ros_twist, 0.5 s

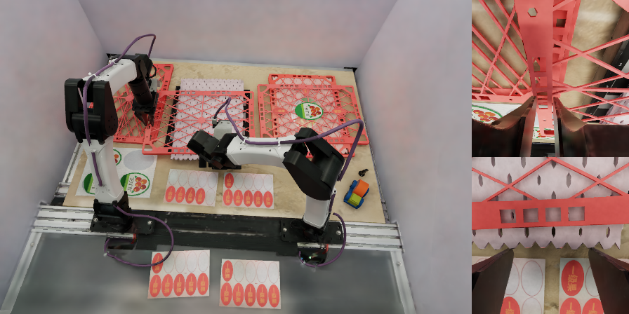R 224 5 48, 57 2 -82, 3 -100 0, 87. L 373 288 52, -1 1 -100, 4 -100 -1, 20. Camera -180 -47 867, 46 0 -89, 5 -100 2

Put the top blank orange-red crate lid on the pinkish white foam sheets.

right_twist: {linear: {x: -0.010, y: -0.004, z: 0.038}, angular: {x: -0.01, y: 0.02, z: 0.02}}
right_gripper: {position: 0.088}
left_twist: {linear: {x: 0.000, y: 0.000, z: 0.000}, angular: {x: 0.00, y: 0.00, z: 0.00}}
left_gripper: {position: 0.030}
